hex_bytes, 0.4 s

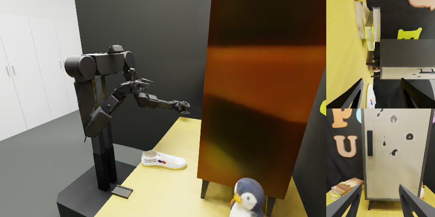R -75 215 983, 92 -21 -32, -33 0 -94, 59. L 217 530 1419, 64 0 -77, 1 -100 0, 59. Base. Camera 653, 0 34 94, 100 0 0

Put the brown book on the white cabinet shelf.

8008008008008008006658008008008008008006788FC8277F5
